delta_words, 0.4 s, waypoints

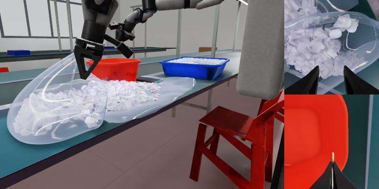R -129 17 1016, -56 78 28, -54 -60 58, 1. L -155 87 517, -28 96 2, 14 6 -99, 37. Camera 213, 0 27 96, 100 0 0

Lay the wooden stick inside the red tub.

R left 10 down 86 near 1 tipnear 8 ccw 4 tipright 1 close 1 L right 0 tipaway 0 close 1
